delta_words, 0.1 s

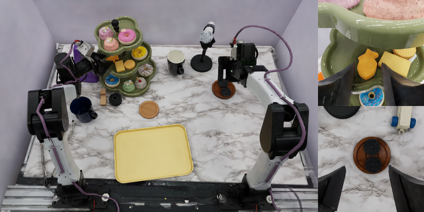R 298 823 639, -3 71 71, 100 0 4, 75. L -220 786 701, 71 1 70, 70 0 -71, 46. Camera 955, 0 86 51, 100 0 0

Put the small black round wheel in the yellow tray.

R right 0 close 1 L left 25 up 23 near 25 tipaway 0 close 1
